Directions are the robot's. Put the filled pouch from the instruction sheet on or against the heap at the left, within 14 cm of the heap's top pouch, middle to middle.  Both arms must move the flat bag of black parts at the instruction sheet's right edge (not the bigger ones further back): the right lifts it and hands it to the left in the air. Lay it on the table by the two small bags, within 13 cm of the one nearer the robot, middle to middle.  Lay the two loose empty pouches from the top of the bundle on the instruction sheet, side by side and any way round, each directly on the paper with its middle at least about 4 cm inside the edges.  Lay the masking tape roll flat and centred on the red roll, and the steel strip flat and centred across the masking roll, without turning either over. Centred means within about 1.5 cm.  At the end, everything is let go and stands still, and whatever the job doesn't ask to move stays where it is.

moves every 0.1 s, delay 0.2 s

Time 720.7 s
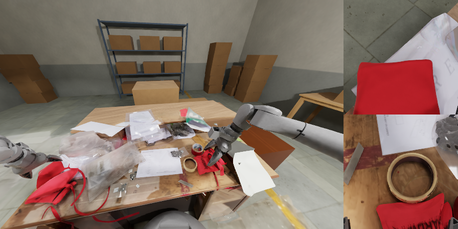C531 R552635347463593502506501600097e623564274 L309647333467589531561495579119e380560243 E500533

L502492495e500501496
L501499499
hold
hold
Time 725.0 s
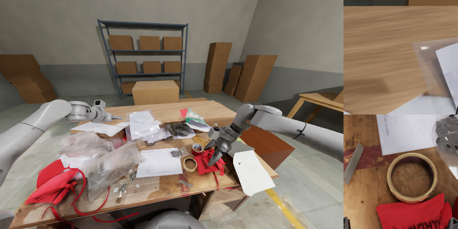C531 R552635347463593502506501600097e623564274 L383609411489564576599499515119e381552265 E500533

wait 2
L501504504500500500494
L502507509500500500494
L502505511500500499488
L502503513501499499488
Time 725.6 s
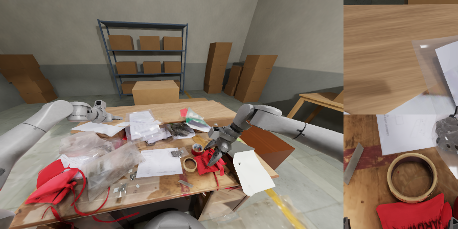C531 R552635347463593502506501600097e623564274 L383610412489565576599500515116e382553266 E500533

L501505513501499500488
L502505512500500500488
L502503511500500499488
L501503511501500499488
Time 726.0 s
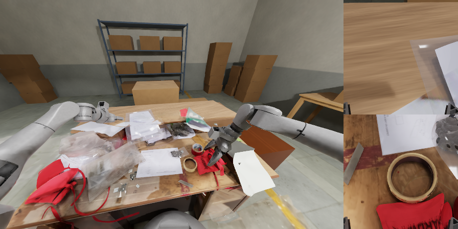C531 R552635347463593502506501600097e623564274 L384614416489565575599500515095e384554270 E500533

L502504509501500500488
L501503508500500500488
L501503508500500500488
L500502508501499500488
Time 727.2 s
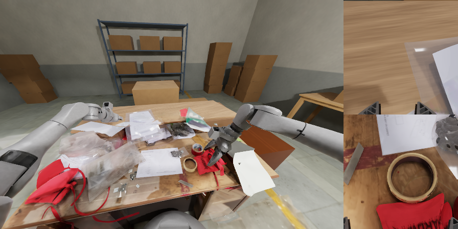C531 R552635347463593502506501600097e623564274 L385619424489565575599499515033e387555278 E500533

L500502503500500500488
L500500503500500500489
L500501503500500500492
L499500503500500500494
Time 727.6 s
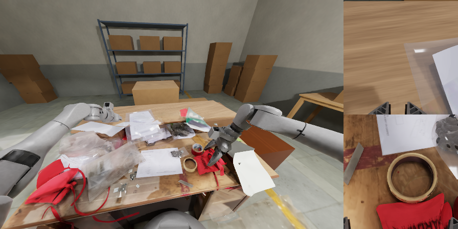C531 R552635347463593502506501600097e623564274 L386620425489565576599499515012e387556278 E500533

L500501502500500500495
L500501503
L500501503
L500500503
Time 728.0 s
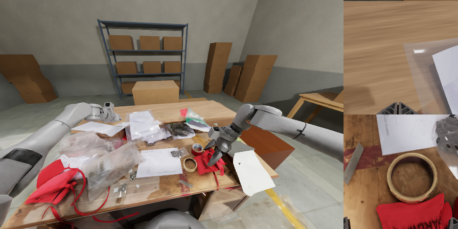C531 R552635347463593502506501600097e623564274 L386620426489565575599499515000e388556279 E500533

L500501503501499500504
L500501503
L499502502
L498501501
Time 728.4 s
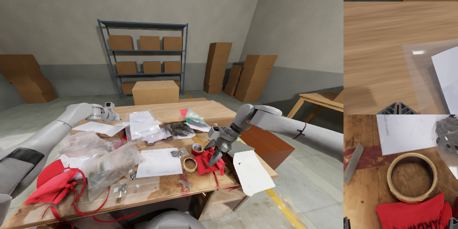C531 R552635347463593502506501600097e623564274 L386620427489564576599499515000e388556280 E500533

hold
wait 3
L500506505e503500505
L500517514e509501514
L500517517e511502516
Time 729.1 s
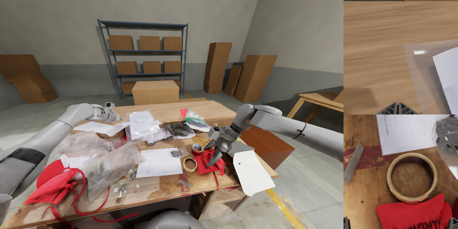C531 R552635347463593502506501600097e623564274 L386621428489564576599499515000e389556281 E500533

L501506511e507501510
L502500504
hold
hold
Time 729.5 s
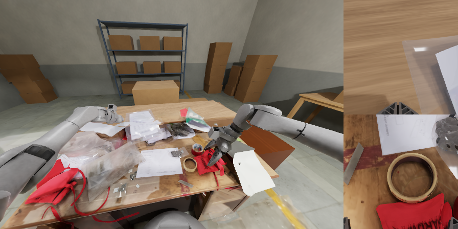C531 R552635347463593502506501600097e623564274 L386626432489564576599499515000e392557285 E500533

hold
L516501503e504503504
L544501506e512512510
L555498507e515514511
L537499503e509509506
L512501500
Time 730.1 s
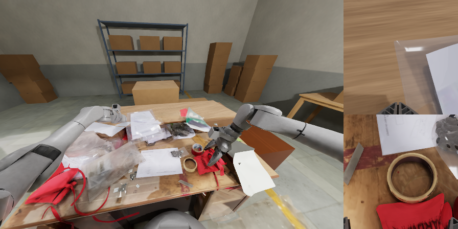C531 R552635347463593502506501600097e623564274 L394626434487564576599500516000e394559287 E500533

L502501499
hold
hold
hold
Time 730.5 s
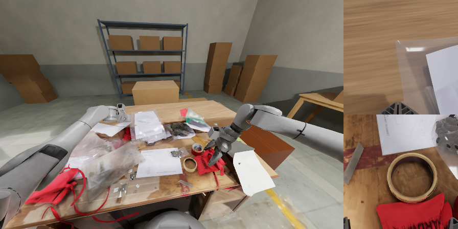C531 R552635347463593502506501600097e623564274 L400626435488564576599500515000e396561288 E500533

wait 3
L498490492500500499500e494499494
L496467475499499498500e484497480
L493449459499500500500e477494469
L495457462500502503500e480495472
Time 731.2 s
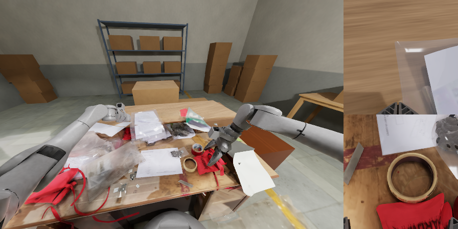C531 R552635347463593502506501600097e623564274 L401622432489564576599497516000e394560286 E500533

L496484479500502504500e490497485
L498500493
L499501499
hold
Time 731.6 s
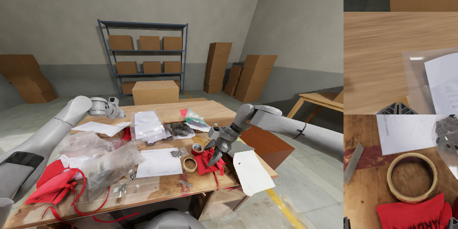C531 R552635347463593502506501600097e623564274 L399609422489564576599499515000e388559278 E500533

hold
L500501500e500500500
L501502500501501499500e499502497
L502504500503502498500e498505491
L501505500505502498500e497508486
L503506498506504499500e496510481
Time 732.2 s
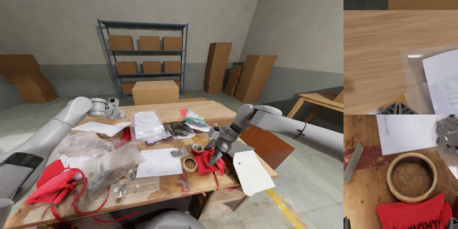C531 R552635347463593502506501600097e623564274 L400610421491564577599498513000e388560276 E500533

L506506496507506499500e495511477
L510506493508508499500e494511473
L514505489509511500500e494510469
L519503484509513502500e493508466
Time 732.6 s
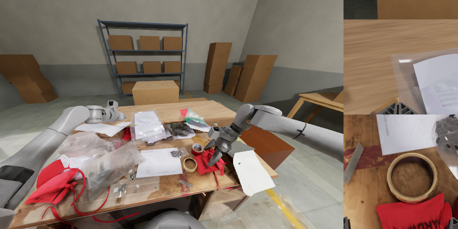C531 R552635347463593502506501600097e623564274 L402610421496557582600496508000e387563270 E500533

L526503477509516504500e493505465
L534502470509519505500e493503464
L542504462507522506500e493500463
L549508453506524508500e494497464
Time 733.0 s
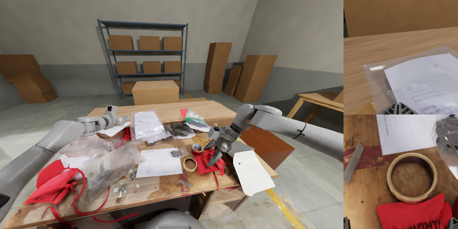C531 R552635347463593502506501600097e623564274 L412609415514544589599500485000e384566256 E500533

L554512444505527509500e494493465
L558518434502529510500e494490467
L557522426500529511500e495488470
L555525420499529511500e495487472
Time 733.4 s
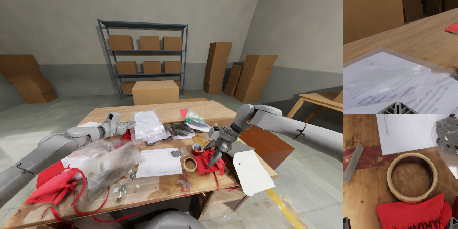C531 R552635347463593502506501600097e623564274 L432610397540539583587513452000e382564242 E500533

L549529417498528511500e496486475
L542531417497527511500e496486479
L534530420496525511500e497487483
L525526428496522509500e497488487
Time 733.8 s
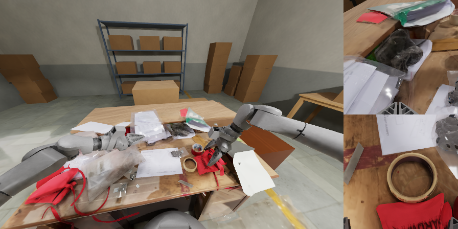C531 R552635347463593502506501600097e624564274 L454619366563549561558524422000e381559232 E500533

L518521440496518507500e498489490
L511516455497513506500e498492493
L506509473499508504500e499495495
L502504488500504501500e500498498
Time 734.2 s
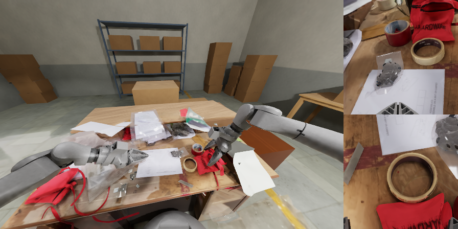C531 R552635347463593502506501600097e624564274 L464628340570559539531524408000e380555227 E500533

L500501497
hold
hold
hold
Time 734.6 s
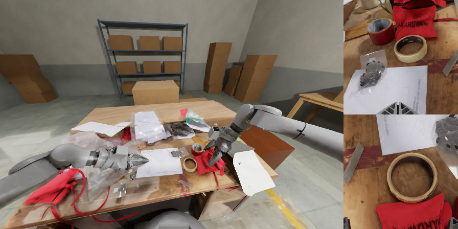C531 R552635347463593502506501600097e624564274 L465629336571561535526524406000e380554226 E500533

R497501502e499501502
R490504507500499502500e495505507
R480508515500498504500e489509515
R469511522500497505500e483511524
R459511528500496505500e477511532
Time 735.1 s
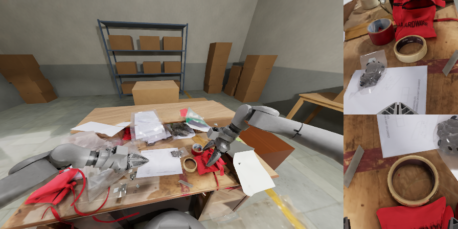C531 R549637348461592500505502600097e622565276 L465629336571561535525524406000e380554226 E500533

R453511533501494504500e472508538
R449511534502492503500e468504542
R450510534503490500500e465497544
R455510534504489497500e464491544
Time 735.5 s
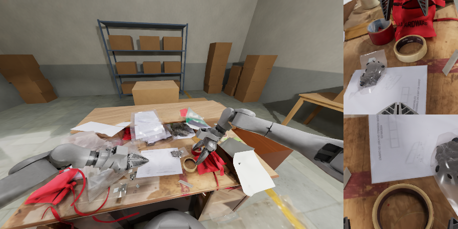C531 R534645355457590495499505600097e612569288 L465629336571561535525525406000e380554226 E500533

R463507536506489495500e464485542
R472504536507490493500e466481537
R481501535508490491500e469479532
R489498533508491491500e474479526
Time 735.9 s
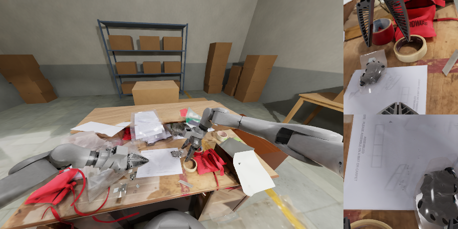C531 R519652365463592492485503599097e599566303 L465629336571561535525525406000e380554226 E500533

R494496529507494493500e480482519
R497495521505496496500e488488511
R498495510502498499500e495494505
R499497504
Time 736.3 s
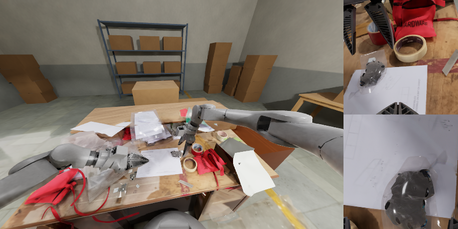C531 R515653375473596496475497597097e590559312 L465629336571561535525525406000e380554226 E500533

hold
hold
hold
hold
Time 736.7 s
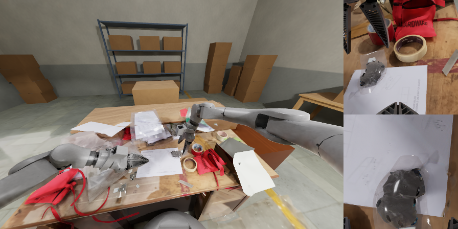C531 R515652377474597498474495596097e588559313 L465629336571561535525525406000e380554226 E500533

R495514500e493506500
R487540501500497500500e479519500
R485548498500496500500e474523498
R490529495e485514498
R497510497
R500503500
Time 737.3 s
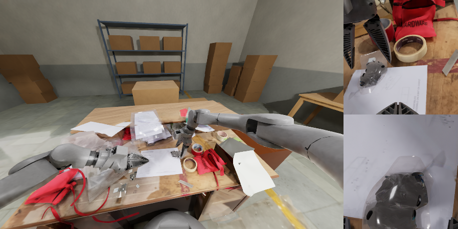C531 R511664377474596497471495596097e582563313 L465629336571561535525525406000e380554226 E500533

R501502500
R501502500
R501502500
R501502500
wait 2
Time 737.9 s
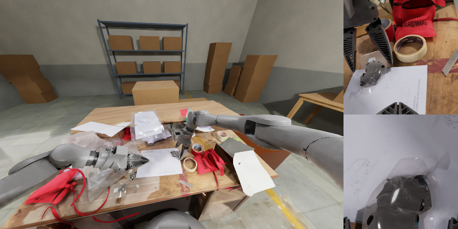C531 R511665377474596497471495595097e581564312 L465629336571561535525525406000e380554226 E500533

hold
R500500500500500500495 L500500500500500500540
R500500500500500500495 L500500500500500500540
R500500500500500500491 L500500500500500500540
R500500500500500500491 L500500500500500500540
R500500500500500500491 L500500500500500500540
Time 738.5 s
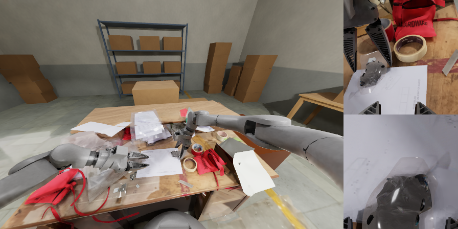C531 R511666377474596497471495595091e581564312 L465629336571561535525525406040e380554226 E500533

R500500500500500500491 L500500500500500500526
R500500500500500500491 L500500500500500500510
R500500500500500500491
R500500500500500500491
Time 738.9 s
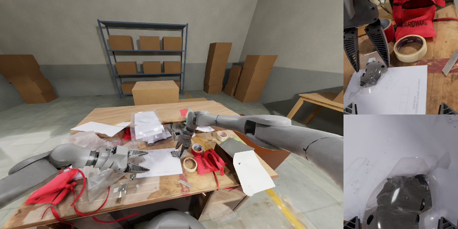C531 R511666377474596497471495595076e581564312 L465629336571561535525525406085e380554226 E500533

R500500500500500500491
R500500500500500500491
R500500500500500500491
R500500500500500500491
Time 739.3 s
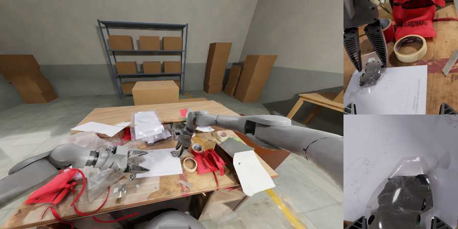C531 R511666377474596497471495595063e581564312 L465629336571561535525525406086e380554226 E500533

R500500500500500500491
R500500500500500500491
R500500500500500500495
R500500500500500500495
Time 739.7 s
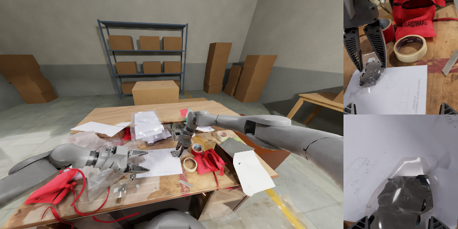C531 R511666377474596497471495595058e581564312 L465629336571561535525525406086e380554226 E500533

R500500500500500500495
R500500500500500500505
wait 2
R500488500e503494502
R500467500e509485505
R501459501e511481506
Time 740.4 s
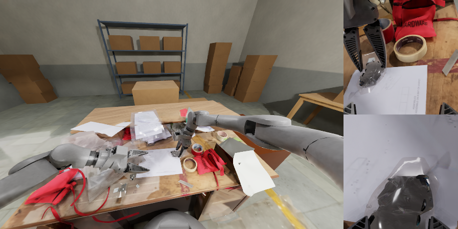C531 R511665377474596497470495595058e582564312 L465629336571561535525525406086e380554226 E500533

R500472503e506488504
R500489502
R499496501
R499497501
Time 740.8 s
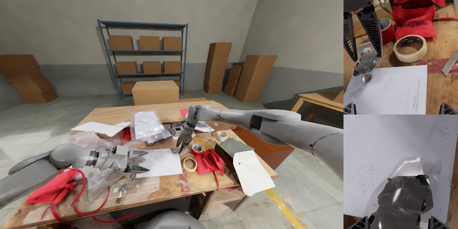C531 R511655377474597497470495595058e585560314 L465629336571561535525525406086e380554226 E500533

R499497501
R499497501
R499497501
R499498500
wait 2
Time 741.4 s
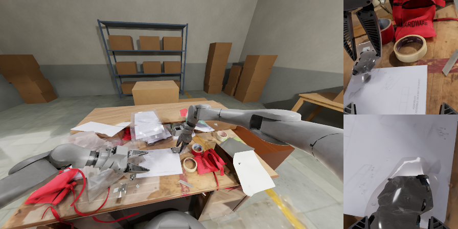C531 R511655377474597497470495595058e585559314 L465629336571561535525525406086e380554226 E500533

hold
R495497500e499498501
R483492501502499502500e500494503
R467486500505497505500e502489504
R455480498508497507500e503484505
R448474493509497508500e504479506
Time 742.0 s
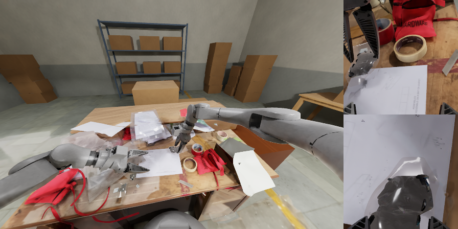C531 R506652377472596498470493595058e584558315 L465629336571561535525525406086e380554226 E500533

R447472486508497508500e504475507
R451474478508497507500e503471507
R459477471507498506500e504469507
R470481465506498504500e504468506
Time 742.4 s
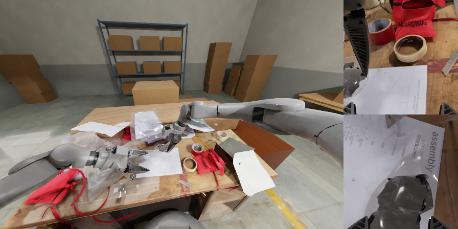C531 R485644371460592506468480593058e586550317 L465629336571561535525525406086e380554226 E500533

R484487463505499501500e504467504
R496493462505501499500e504468503
R507497465504501498500e504470501
R515500468504501496500e504474500
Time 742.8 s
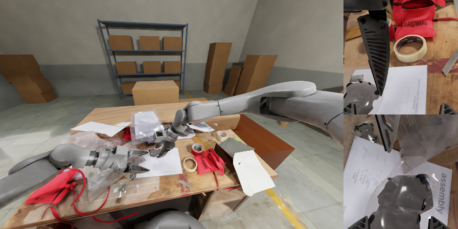C531 R475638355456589512469473591058e588538319 L465629336571561535525525406086e380554226 E500533

R517500475503501496500e503478500
R517501480502501496500e502483499
R511501489502501498500e502489499
R505501497e501495500
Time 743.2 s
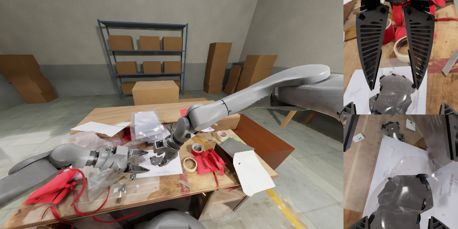C531 R481639343460590516470471591058e589528319 L465629336571561535525525406086e380554226 E500533

hold
hold
hold
hold
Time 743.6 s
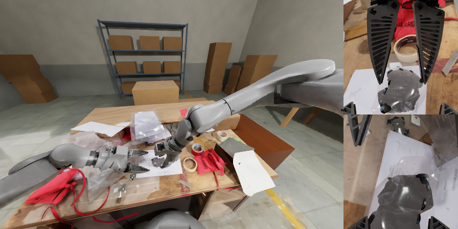C531 R483639341461591517470470591058e589526319 L465629336571561535525525406086e380554227 E500533

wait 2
L504502502e500500504
L514508505500501500500e500502515
L522515510500502500500e500504526
L521518514500503501500e500503532
L515515516501502502500e500501530
L507507514e500498520
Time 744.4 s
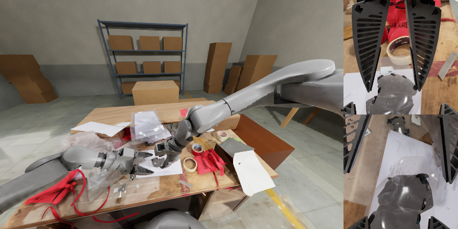C531 R483639341461591517470470591058e589526319 L472635336573561532523523405086e379555232 E500533

L501501509e500498509
L499499504
L500499502
hold
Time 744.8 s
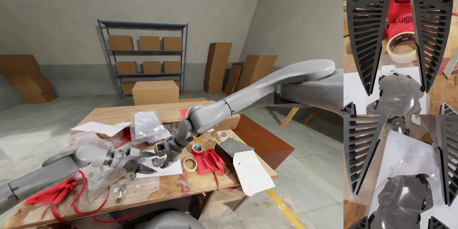C531 R483639341461591517470470591058e589526319 L475639339572562532521524405086e379555239 E500533

hold
L501499501500500500495
L501499500500500500495
L500499500500500500491
L500500500500500500491
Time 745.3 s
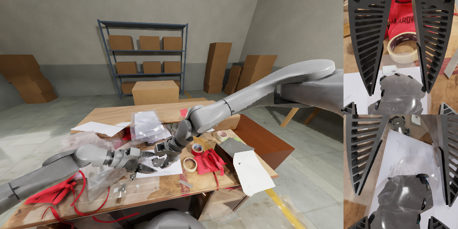C531 R483639341461591517470470591058e589526319 L475639340572562532521524405083e379555240 E500533

L500500500500500500491
L500500499500500500491
L500500499500500500491
L501501499499500500491
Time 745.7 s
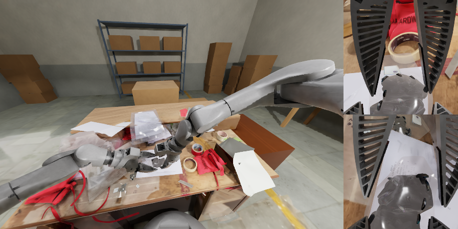C531 R483639341461591517470470591058e589526319 L475639340572562532521524405071e379555240 E500533

L501501499499501500491
L501500498500501500495
L500500498500500500495
L501501498500500500495
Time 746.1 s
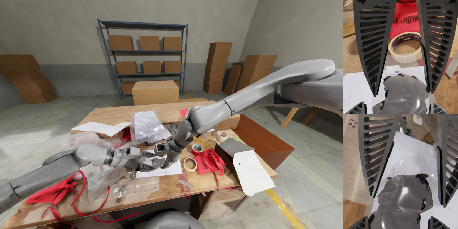C531 R483639341461591517470470591058e589526319 L475639340572562532521524405065e379555240 E500533

L501501499500500500505
hold
hold
R500499501500500500539
R500499501500500500539
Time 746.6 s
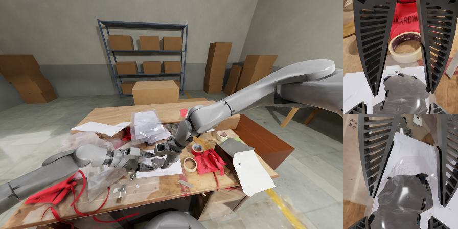C531 R483639340461591517470470591058e589526319 L474638340572562532521524405064e379555240 E500533

R500499500500500500525
R500500499500500500505
hold
hold
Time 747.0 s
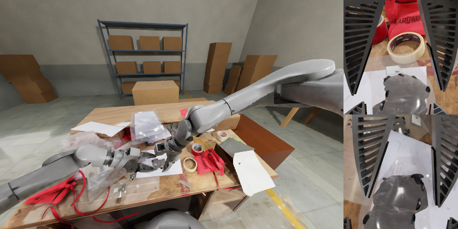C531 R483639341461591517470470591095e590525319 L475639340572562532521524405064e379555240 E500533

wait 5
R506488498e506491497
R515466494e517476491
R517460494e520472488
R510476499e512484492
R504492501
